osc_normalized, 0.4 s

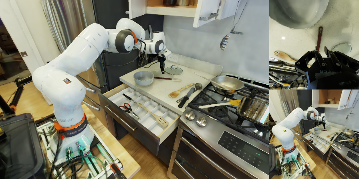R 812 121 79, 19 -9 -98, 78 61 10, 34. Camera -47 -517 627, 52 63 -58, 76 -65 -3

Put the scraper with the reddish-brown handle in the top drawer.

[0.040, -0.026, -0.184, -0.011, -0.009, -0.030, 0.22]
